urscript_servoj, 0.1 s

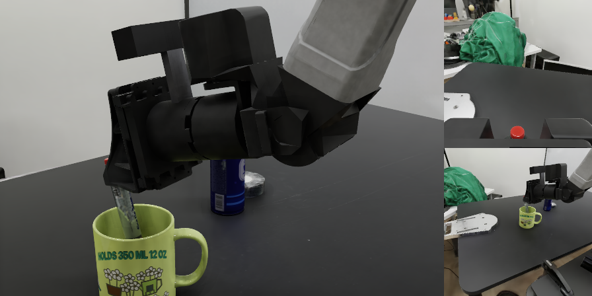R joints 14 120 51 54 2 0, 505 125 141, 94 21 -25, 22 -97 1, 15. Camera 30 376 355, 73 -60 -33, -64 -77 0
servoj([0.2530, 2.0886, 0.8905, 0.9438, 0.0303, -0.0011])
rq_move(203)

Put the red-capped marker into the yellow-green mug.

servoj([0.2502, 2.1385, 0.8950, 0.9418, 0.0171, 0.0031])
rq_move(255)
